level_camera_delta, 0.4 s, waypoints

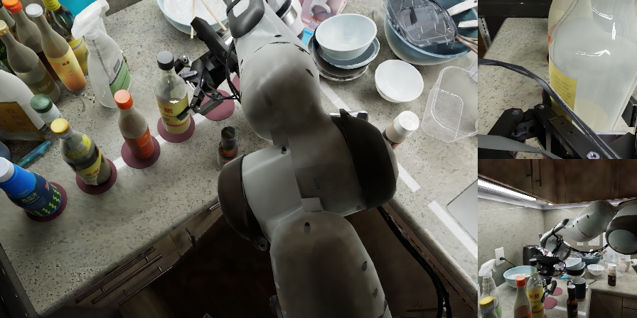R -96 744 429, -74 38 -56, -61 0 80, 67. Camera 853, 7 92 38, 100 -7 0

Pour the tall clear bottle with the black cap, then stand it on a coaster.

R500516499498499500460
